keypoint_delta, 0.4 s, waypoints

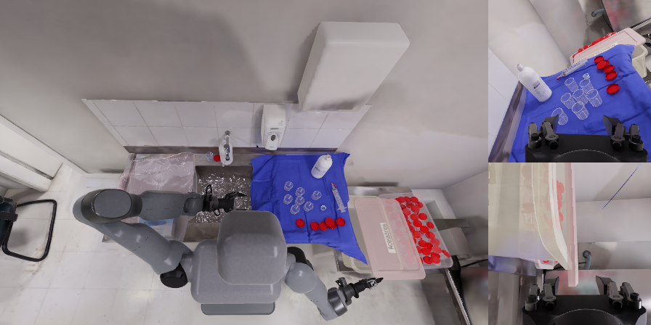R 848 1421 -31, 95 4 31, 4 -100 -1, 56. L 32 1009 311, 86 48 18, -7 46 -88, 68. Camera 1637, 2 88 47, 100 -2 0

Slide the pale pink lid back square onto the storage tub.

R500501500502444499498556500 L500500500500502496500498504
